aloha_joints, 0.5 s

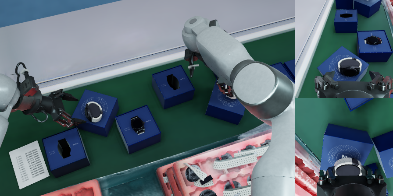R joints 31 61 -111 38 23 -33 -78, 571 -522 108, -22 -46 -86, 90 -43 0, 65. L joints -4 -70 32 -49 -12 19 69, 636 3 137, 6 -65 -76, -100 -9 0, 89. Camera 99 -49 1036, 49 -16 -86, -32 -95 0
[-0.074, -1.225, 0.555, -0.858, -0.207, 0.339, 1.198, 1.00, 0.547, 1.057, -1.936, 0.655, 0.397, -0.571, -1.356, 0.72]

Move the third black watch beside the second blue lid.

[-0.091, -1.216, 0.598, -0.862, -0.250, 0.336, 1.179, 1.00, 0.496, 1.105, -1.974, 0.551, 0.457, -0.606, -1.385, 0.57]
